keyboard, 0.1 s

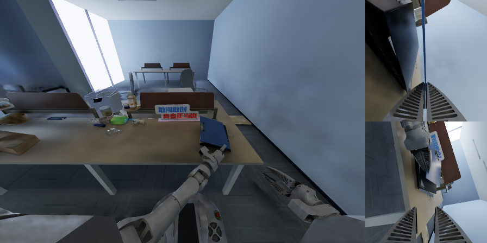R 455 527 309, -23 24 94, 20 -94 29, 39. L 298 548 513, 68 10 73, 27 -96 -12, 3. Base. Camera 636, 0 55 84, 100 0 0

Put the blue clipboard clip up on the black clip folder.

L> d3 k1 x3
